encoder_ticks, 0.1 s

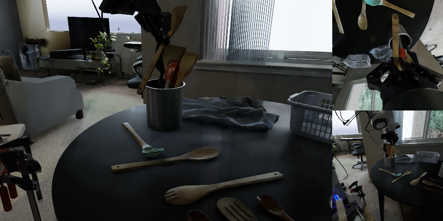R joints -22 -4 22 -129 36 150 -53, 622 30 310, 46 27 -85, -45 89 4, 24. Camera 417 -732 373, 26 90 -34, 96 -27 0
1794,2006,2298,583,2463,3754,1445,24

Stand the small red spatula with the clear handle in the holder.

1832,2005,2304,600,2603,3816,1324,0
